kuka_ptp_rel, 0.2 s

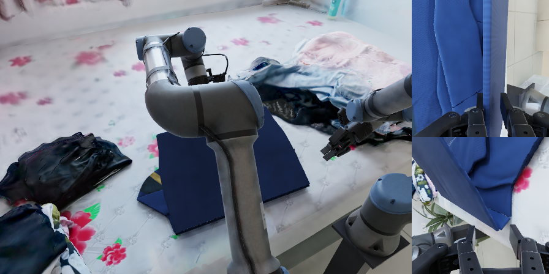R joints -116 -92 -138 -72 143 -39, 269 -349 110, 6 86 -51, -3 -51 -86, 43. L joints -106 -136 -46 -133 82 81, 514 -15 194, -72 7 -69, -69 6 72, 22. Camera -208 392 866, 66 -36 -66, -47 -88 0

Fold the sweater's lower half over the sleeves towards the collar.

R: GRIP(42.2)
L: PTP_REL {A1 0.17, A2 -1.77, A3 1.24, A4 -0.16, A5 -0.14, A6 0.43}
L: GRIP(22.1)
